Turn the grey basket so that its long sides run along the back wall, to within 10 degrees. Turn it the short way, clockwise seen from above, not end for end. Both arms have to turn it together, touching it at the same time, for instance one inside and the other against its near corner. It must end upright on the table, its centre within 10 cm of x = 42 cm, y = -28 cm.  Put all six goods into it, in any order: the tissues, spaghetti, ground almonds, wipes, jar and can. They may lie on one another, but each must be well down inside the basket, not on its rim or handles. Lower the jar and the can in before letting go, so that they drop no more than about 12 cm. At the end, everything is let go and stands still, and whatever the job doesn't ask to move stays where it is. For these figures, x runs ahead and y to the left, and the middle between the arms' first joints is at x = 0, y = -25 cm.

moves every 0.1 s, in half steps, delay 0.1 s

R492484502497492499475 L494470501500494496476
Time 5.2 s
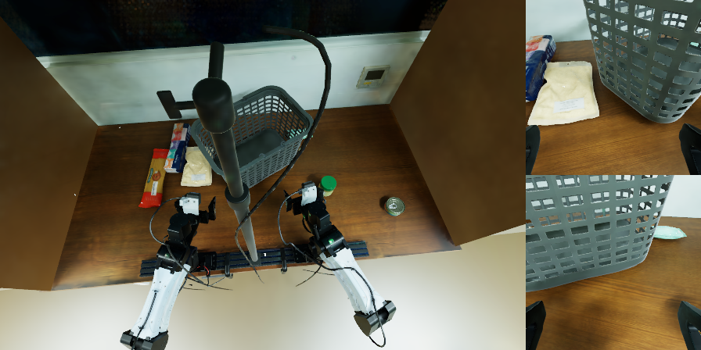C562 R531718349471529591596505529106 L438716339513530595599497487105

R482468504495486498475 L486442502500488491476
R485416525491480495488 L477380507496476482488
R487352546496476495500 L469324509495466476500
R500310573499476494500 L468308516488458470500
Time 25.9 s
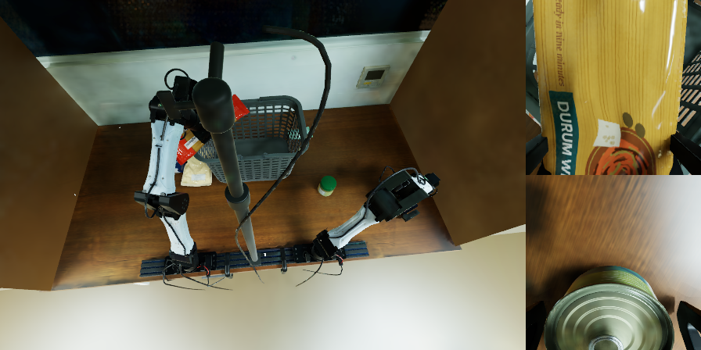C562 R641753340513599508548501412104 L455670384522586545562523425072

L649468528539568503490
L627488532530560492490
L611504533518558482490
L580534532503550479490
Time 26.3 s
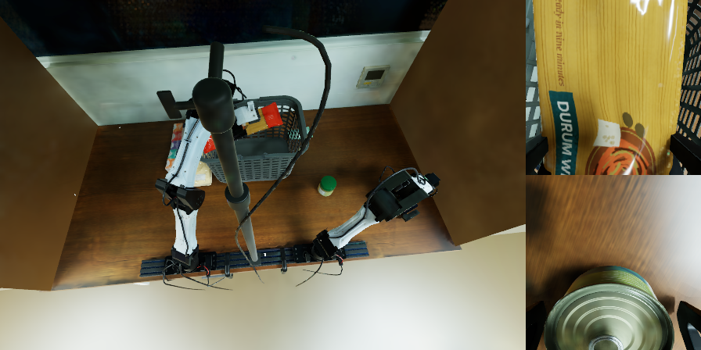C562 R641753340513599508548501412104 L480678390534584541533530411072

L554556534492542479490
L525572524485532483490
L501582515479524488490
L488586499477518493490
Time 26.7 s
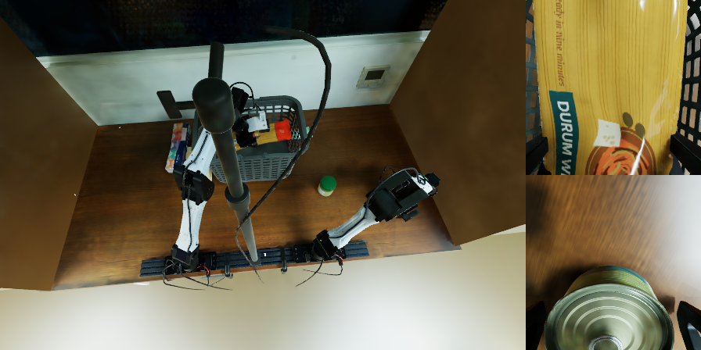C562 R641753340513599508548501412104 L488703395542589518517512402072

L487594486473514500490
L494596474475512503490
L502592472478512506490
L507572477488510503490
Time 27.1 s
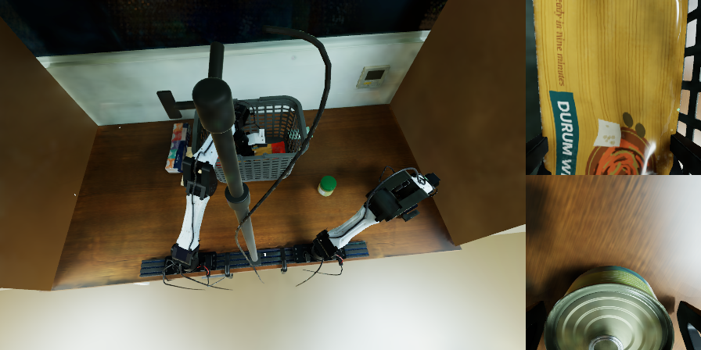C562 R641753340513599508548501412104 L484730391534594493513488402072

L509554487496508500490
L514520498505508496490
L519496511512506492490
L519478520517506489490
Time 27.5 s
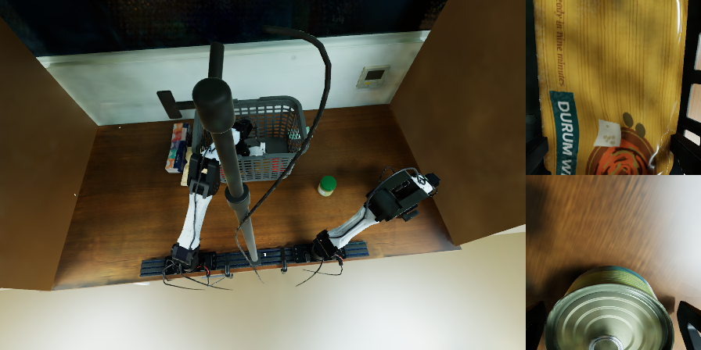C562 R641753340513599508548501412104 L483746386529594483513479403072

L519478522515506490490
L517478516514506491490
L517478516512506492490
L516478515512506492490
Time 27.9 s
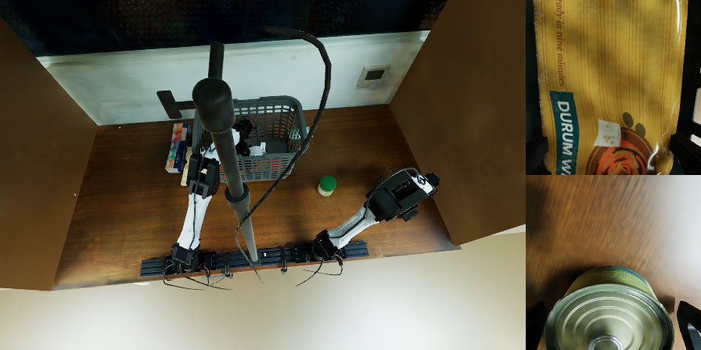C562 R641753340513599508548501412104 L484746387530594486512481403072

L513478514510506493490
L515478513510506493490
L515478513509506491490
L513478514510506493490
L515478513510506493490
L515478513510506493490
L513478514510506493490
L513478514510506493490
L513478514510506493490
L513478514510506493490
R500498500500500500461 L513476514510506493520
R500498500500500500461 L515476513510506493520
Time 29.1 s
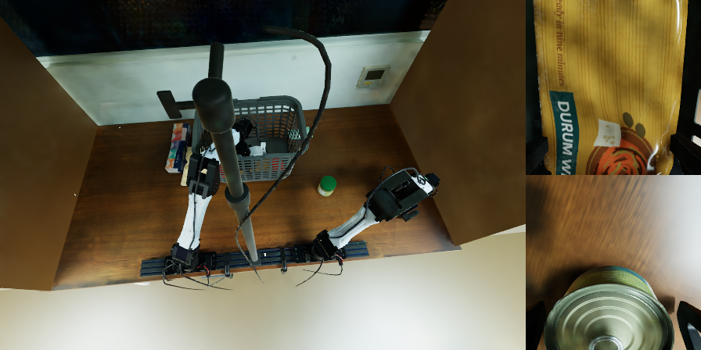C562 R641753340513599508548501412094 L484746387531594486512482402073

R500500500500500500481 L516470519514506491515
R500500500500500500490 L512466525514506493500
R503494501501500497490 L504434527516504492500
R506490504503500496490 L500400533520502490500
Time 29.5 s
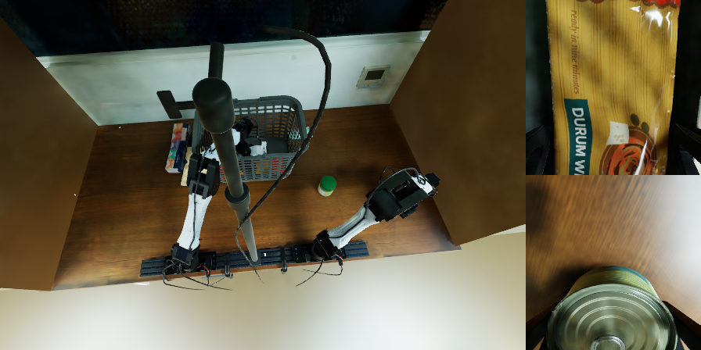C562 R641753340513599508548501412076 L485745389532594488511484402090

R509462509504498494490 L483356537527496487500
R513434514506496488490 L468324540531490485500
R496388524507492488490 L444292545536482483500
R482342536510486484490 L432260557547474477500
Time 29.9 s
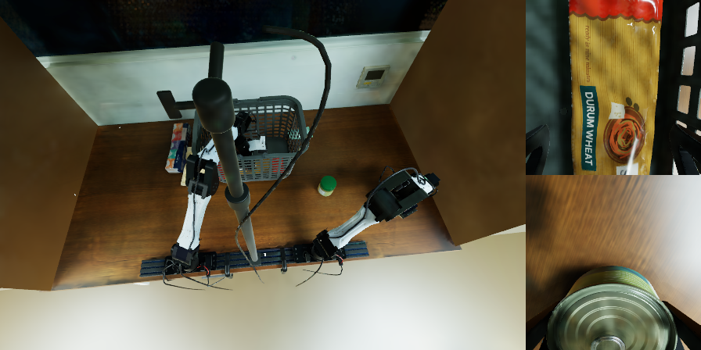C562 R639753339511599507548501412076 L483734391533594491512486402090

R464308555514476478490 L420254550552468475500
R444298572516468477490 L415262535548464475500
R417312576515462481490 L404280518541458476500
R402328572515462484490 L395292513539454475500
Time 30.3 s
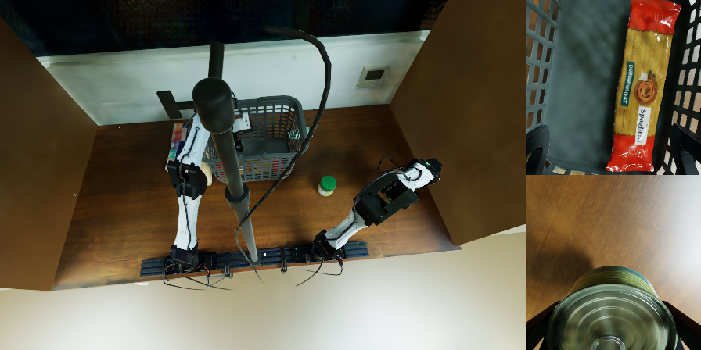C562 R629731344511599508557501418076 L470706399540590515528503404090

R392338570517460485490 L379310503534448475500
R385340571520460486490 L368322497533444473500
R378342570523460487490 L352348492527440474500
R374346570525462488490 L341374488518436473500
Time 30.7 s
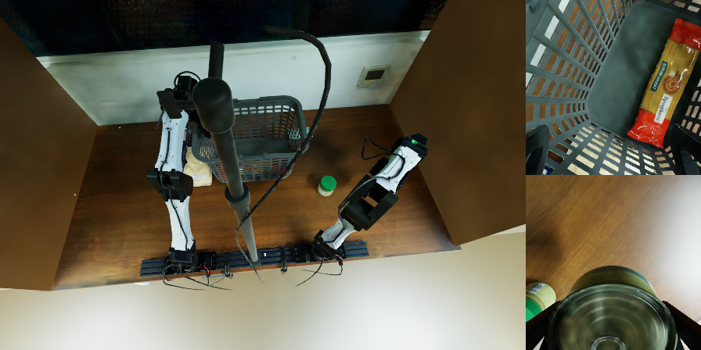C562 R610710353510599512574501432076 L450685403541583538554512417090

R365352565529464491490 L332420488507434477500
R359356562530464492490 L330452493500432478500
R354362557533464495490 L339488493493430486500
R351368554534464497490 L349520495484432490500
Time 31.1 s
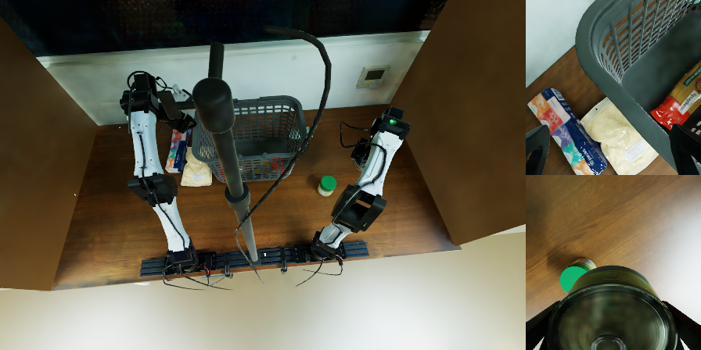C562 R588692363509597521588502452076 L421679404532579552581506442090

R346378550534464497490 L372572502472434498500
R344384549533464500490 L384610509463434502500
R342406550530464501490 L405638515461438508500
R345426555525464501490 L418648515461442510500
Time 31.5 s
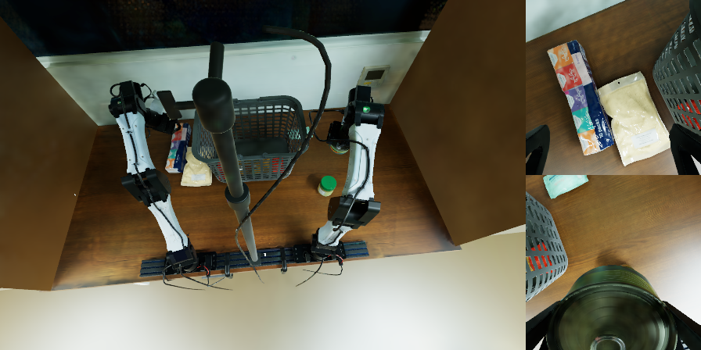C562 R563675373503593536597506476076 L403693405518587546595497469090

R339458558518462500490 L436644515466450512500
R337476559513462500490 L450632520472458511500
R339502553506462499490 L467592523486468511500
R342520554502462499490 L477558527496478511500
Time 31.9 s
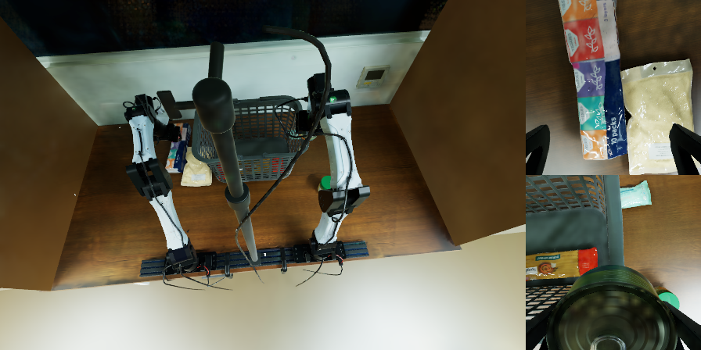C562 R534672384492591541600508502076 L394720409506595531600497492090

R349544546496462497490 L487514520504488509500
R355562541493464499490 L488488512505492506500
R362576531490464498490 L488480503504494505500
R365580528491464500490 L489480505504494505500
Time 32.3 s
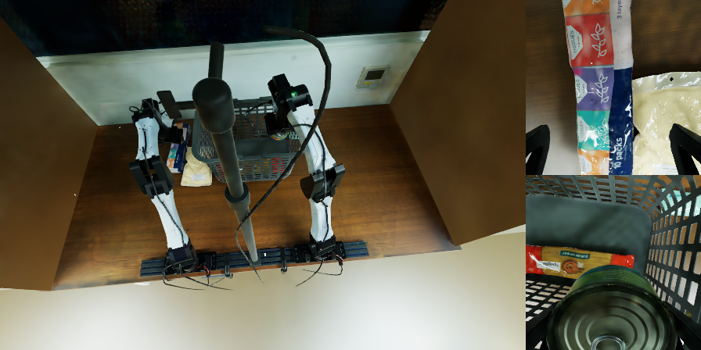C562 R510685393488594531598506521076 L394727412502595530600498497090

R367586520494464501490 L488478503504496505500
R368590513494464501490 L489478505504496505500
R373594499493464499490 L489478505504496505500
R372602493494466496490 L489478505504496505500
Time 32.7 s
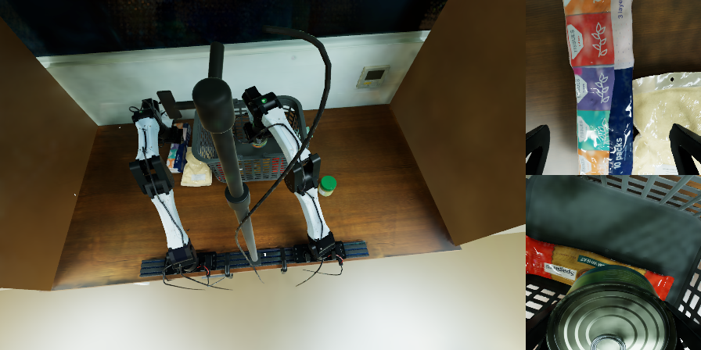C562 R490705397487597520593505537076 L394727412502595530600498498090

R376598487498470496490 L489476505506498504500
R378590481502472495490 L493480503506498504500
R407572469500478491490 L495484503
R433564462497482490490 L496484502
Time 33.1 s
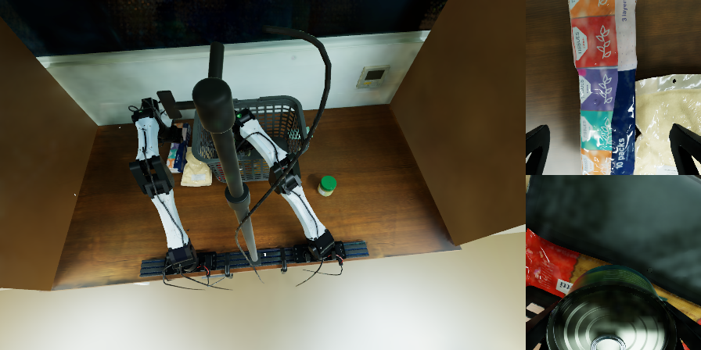C562 R472727394490599511586503550076 L393726412501595530600500498090

R461538474501488493490 L498486501
R477520489504494498490 L500486500
R485508501507496501490 L500486500
R485496505508498503490 L501488497
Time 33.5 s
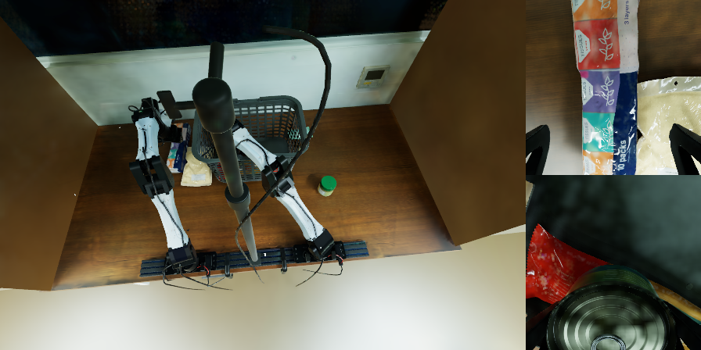C562 R466737390493599508583501555076 L393726413500595531600500499090

R485480505509498505490 L501488497
R487474504509498505490 L501490497
R487474502508498503490 L501492497
R490474498508498503490 L501498497
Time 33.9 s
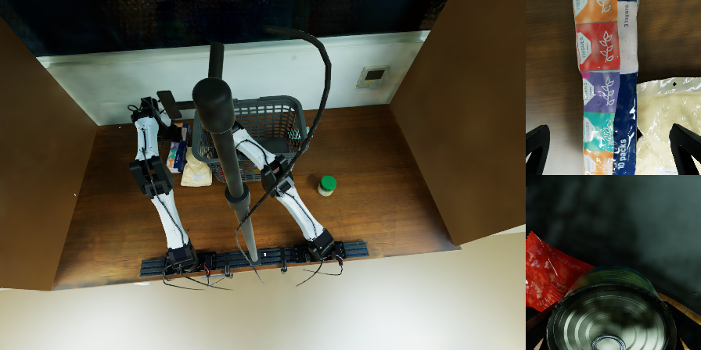C562 R465739391492599509583501555076 L393725413500595532600501499090

R490474498506498504490
R490474498505498502490
R490470498505498502490
R490470498506498504490
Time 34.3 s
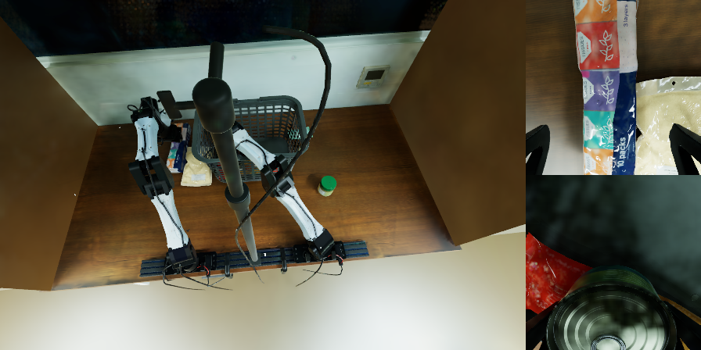C562 R465739391493599510583501555076 L393725413500595532600501499090

R489476501506498504490
R494480501
R495480503
R497482504
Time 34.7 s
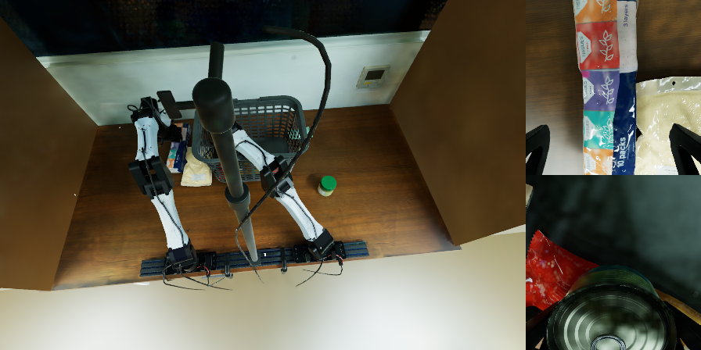C562 R464738390493599511583500556076 L393725413500595532600501499090

R498484505
R499488503
R499494503
hold
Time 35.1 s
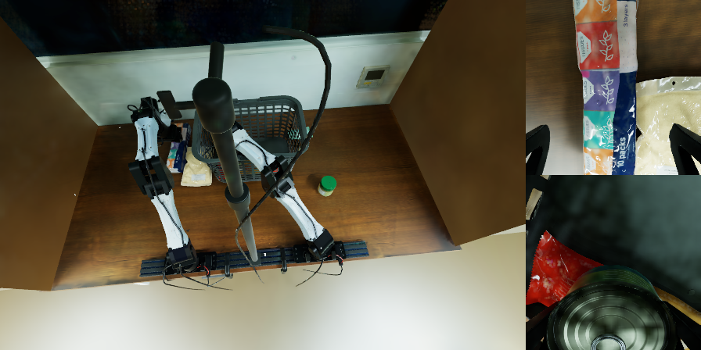C562 R464736390492599512583500556076 L393725413500595532600501499090

hold
hold
R501502502500500500520 L501522497495500498515
R501500502500500500520 L500542496490500498515
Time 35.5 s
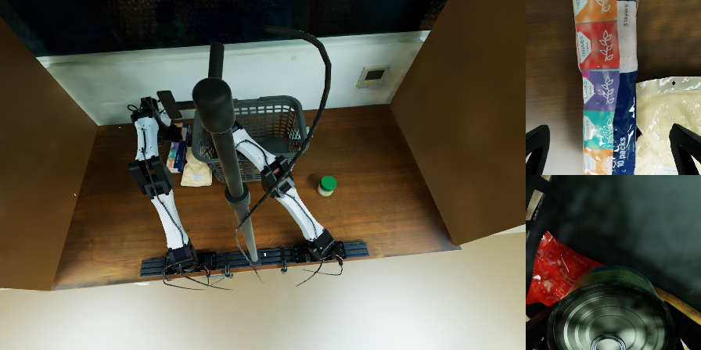C562 R464736391492599512583500556078 L393725413500595532600501499094

R495496507502500504513 L499580507490500498508
R489494514504500505500 L498618519490500498500
R491476509503500507500 L497638526490500498500
R496466502501498506500 L500644527488500497500
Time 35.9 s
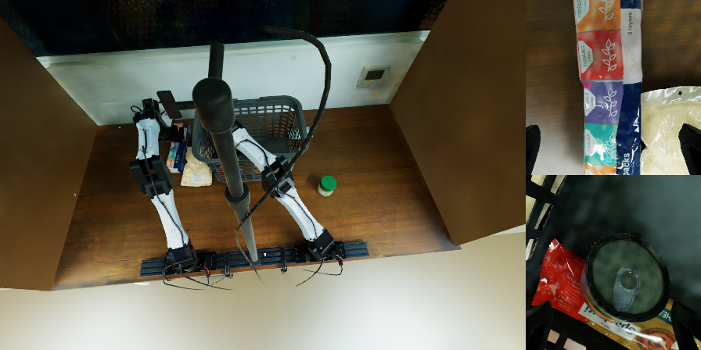C562 R463732392489598516583501556094 L392730416499594535600501499104

R527446487490500507500 L501618520490500498500
R551420482488500512500 L502588519495500498500
R572392503493504523500 L505558511
R593372522500510531500 L506548504493500499500
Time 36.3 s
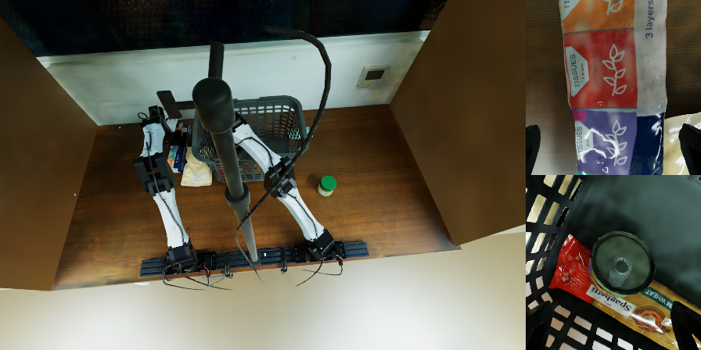C562 R465720391484597516583504556094 L391742420499594535600501499104

R610376520502514528500 L508550498492500497500
R614396505501514520500 L508548498492500497500
R611414477499512512500 L507548497490500498500
R614424456498512505500 L506548495490500498500
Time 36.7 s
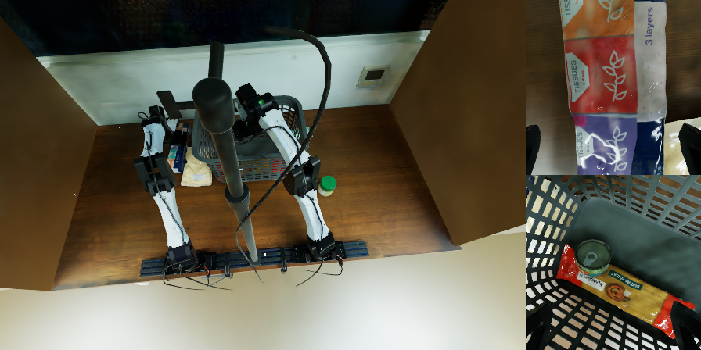C562 R484693396470591529587513548094 L391743421499593536600502499104

R620432435497512499500 L505540496492500497500
R624436425498512496500 L502520499
R626456412497512493500
R628474407495514489500 L497492504
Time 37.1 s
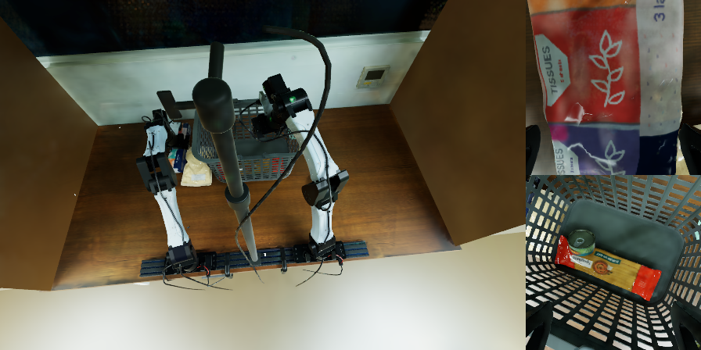C562 R504674385470588537590513541094 L392749420500595531600500499104

R630502402489514487500 L498492505
R630522402485516487500 L498492505
R634558404476518487500 L499496503
R631582408472520489500
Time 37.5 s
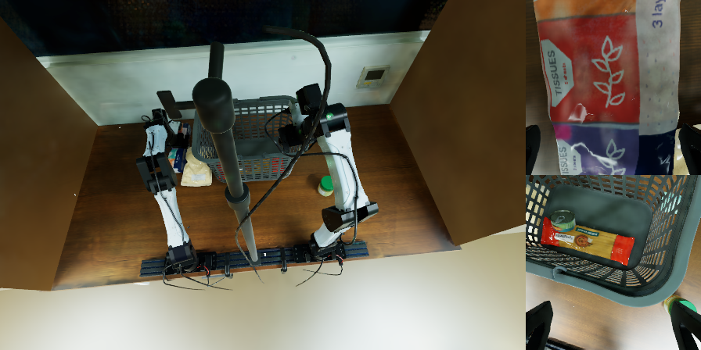C562 R526667367477588542594510531094 L392748420500595532600500499104

R628616420462526490500
R622636430456530492500
R608658452453536494500
R597670471454540496500
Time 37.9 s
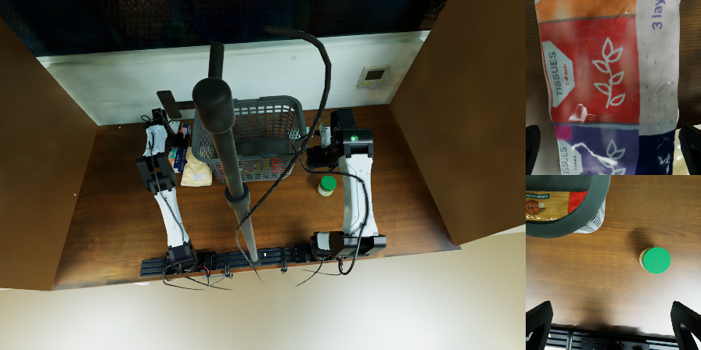C562 R549681353490594534599507510094 L392748420500595532600500499104

R582678489455540495500
R572684498457540494500
R553666514466534494500
R541652520471530496500
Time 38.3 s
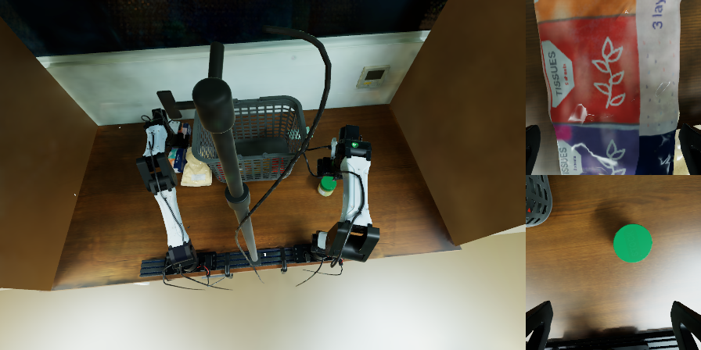C562 R562704354499597523599504490094 L392748420500595532600500499104

R527608518482522500500
R519578511487516502500
R510554497487510502500
R505550487484508503500
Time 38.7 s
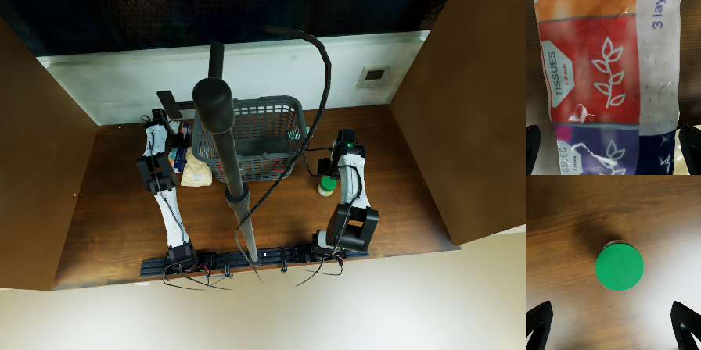C562 R566715360504597523598501481094 L392748420500595532600500499104

R502550481480506505500
R502548481480504505500
R502546481480504505500
R502546481480504505500
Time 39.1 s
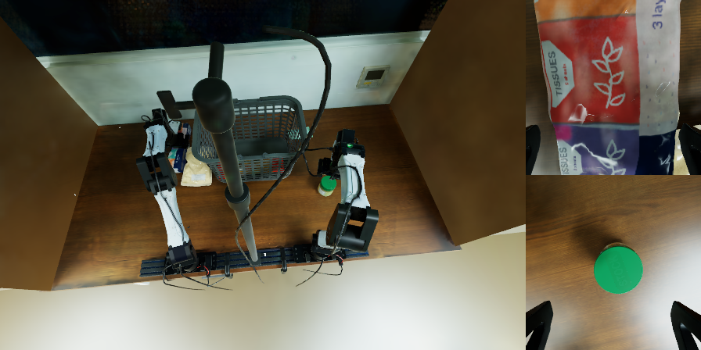C562 R566716361504597523598501480094 L392748420500595532600500499104

R501538484484504503500
R499522489490504503500
R499508494
R500504496
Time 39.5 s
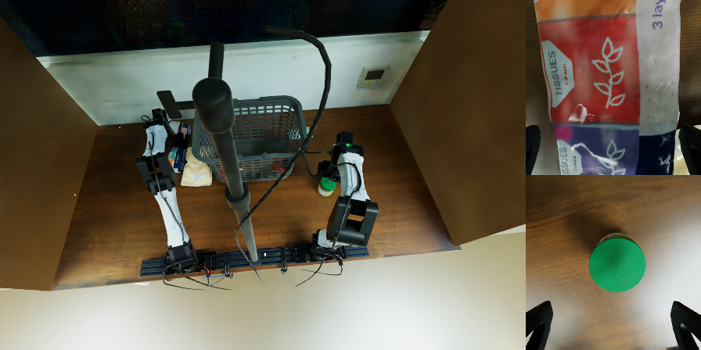C562 R566721359503599516598501478094 L392748420500595532600500499104

R500502496
R501502497
hold
hold
hold
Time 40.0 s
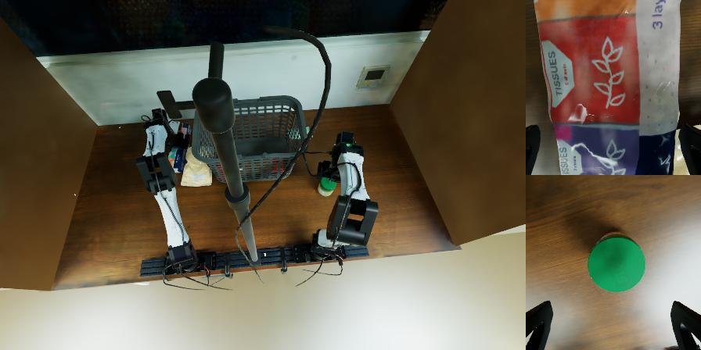C562 R567721359503599515597501478094 L392748420500595532600500499104

hold
hold
hold
R500520491496498500511 L500500500500500500460
R500540482490498503511 L500500500501500502460
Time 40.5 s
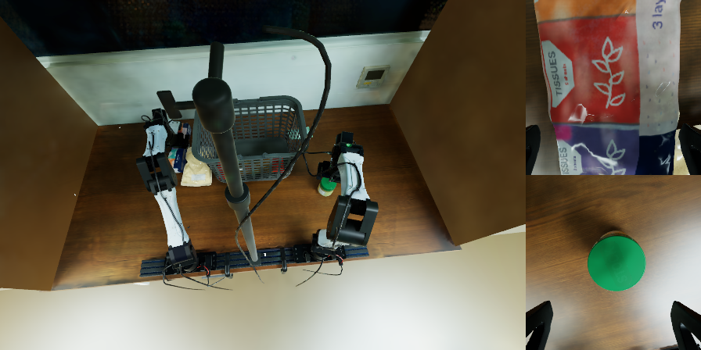C562 R567722358503599515597501478097 L392748420500595532600500499094

R502578486488498503506 L500500500500500500466
R506600499492498502500 L499502498501500502482
R506604513496496502500 L499500498501500502485
R506594522502496499500 L499500498500500500486
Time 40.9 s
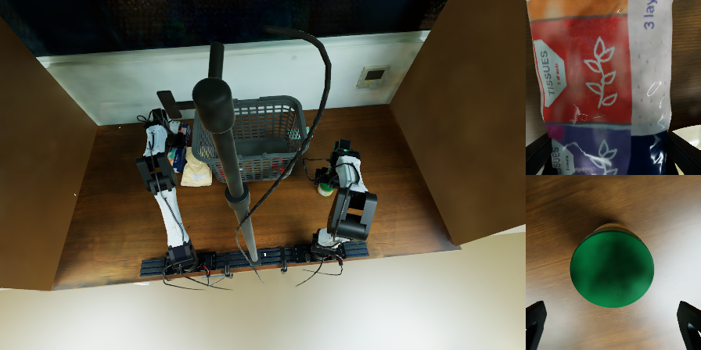C562 R567735356502600509597501476104 L392748421500595532600500499066

R508564530508496498500 L496480506504500503486
R505544529510496497500 L494462516508500503490
R505520524510496497500 L494414516513500505490
R503508516508496498500 L494370516516500506490
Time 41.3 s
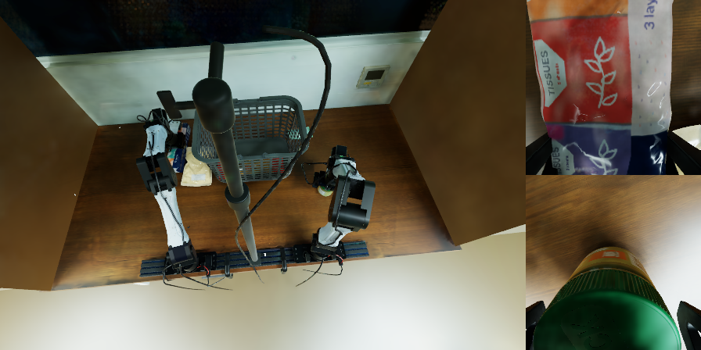C562 R568746361502599513597501476104 L392747420500595532600500499066

R501502511504496500500 L499328498518502505490
R500502509 L504294485522502505490
R500500509 L512278461522504505490
R500500509 L518252454530506508490
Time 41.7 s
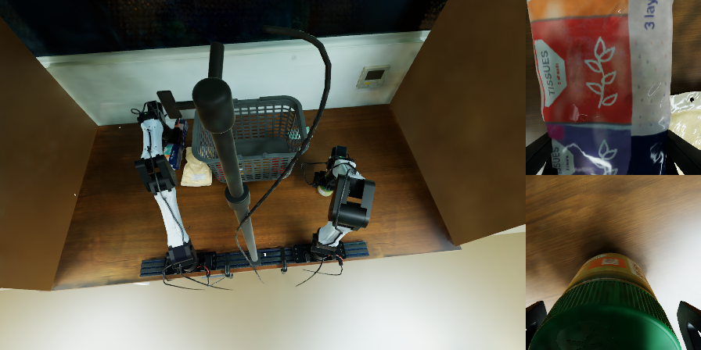C562 R569747361503599514597501476104 L393733416501596528600500499066

R500500509 L524240448538508510490
R499500507 L530244439541512511490
L543262428539516512490
L556280424539522512490
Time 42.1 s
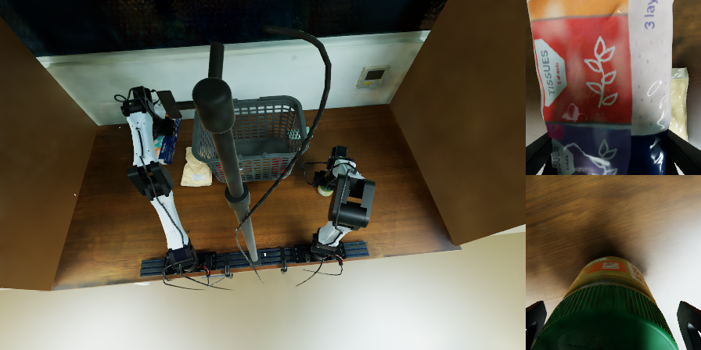C562 R569747362503599515597501477104 L395703406498593537600503498066

L579300424537530513490
L596312423536536516490
L618332427535544517490
L630346433536550518490
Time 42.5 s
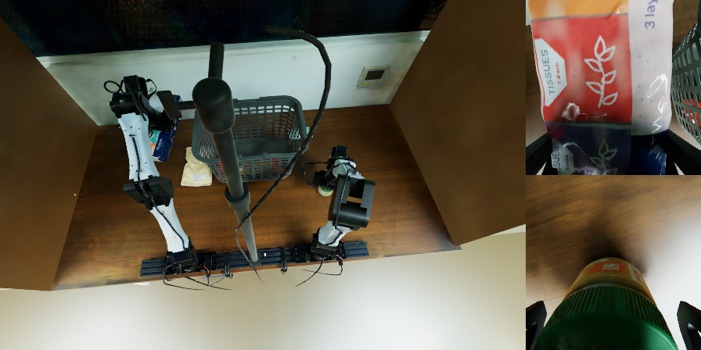C562 R569747362503599515598501478104 L407678396499588548598510485066

L644366439535554521490
L648382444535556523490
L659406456533560522490
L661426469531562523490
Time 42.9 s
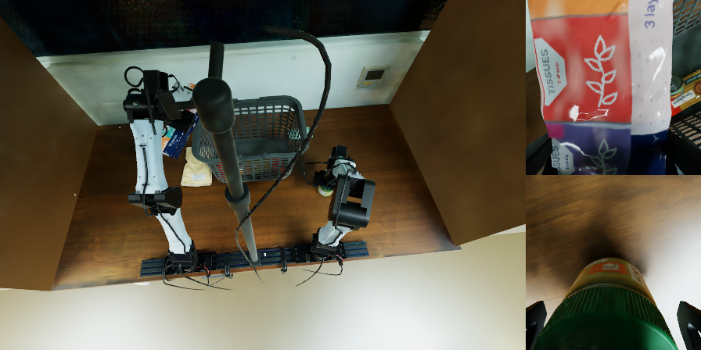C562 R569747362503599515598501478104 L432662389508581558589521459066

L664462490526564521490
L664484508524564517490
L651526523512562516490
L641570534501562520490
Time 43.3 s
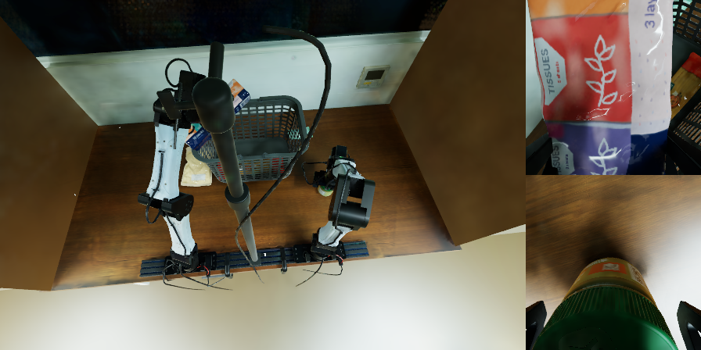C562 R569747362503599515598501478104 L462657389523574563567535435066

L616616546491558522490
L596634547487558520490
L561644535485552520490
L542648531485550520490
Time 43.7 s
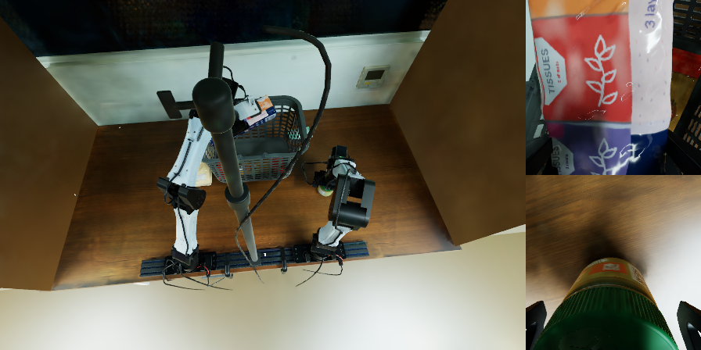C562 R569747362503599515598501478104 L479679398529581551543536417066

L525654524487546520490
L514660524489544519490
L506658522493538517490
L498654523496532515490
